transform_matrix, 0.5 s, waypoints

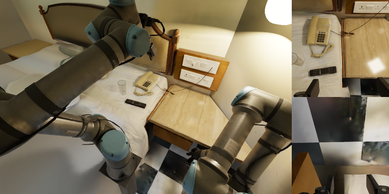R 319 -51 51, 9 51 -85, -100 7 -6, 53. L 372 313 710, 49 -1 -87, 0 -100 1, 88. Camera -206 -9 1044, 65 35 -68, 47 -88 0
right matrix: -0.028 -0.995 0.091 0.319 -0.857 0.071 0.511 -0.051 -0.515 -0.064 -0.855 0.051; gripper: 0.053
left matrix: 0.869 0.002 0.495 0.372 0.005 -1.000 -0.006 0.313 0.495 0.008 -0.869 0.710; gripper: 0.088

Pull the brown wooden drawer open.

right matrix: -0.031 -0.972 0.232 0.350 -0.856 0.146 0.496 -0.060 -0.516 -0.184 -0.836 0.009
